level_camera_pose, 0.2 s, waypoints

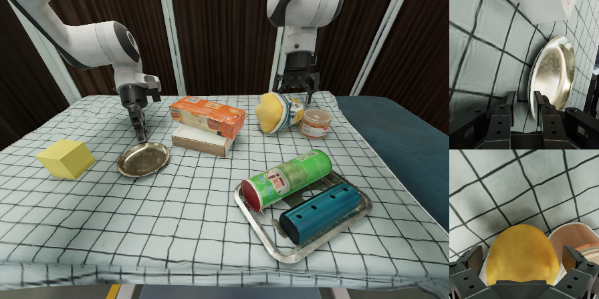R 232 275 580, -3 92 -38, 85 -17 -50, 84. L -257 313 442, 24 65 -72, 23 -76 -61, 20. Camera 340, -1 64 77, 100 2 0
R558569395497592462585483450084 L436578361524565428523424439020

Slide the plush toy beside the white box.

R558574393497593463585482450084 L438579357525567430521426437020
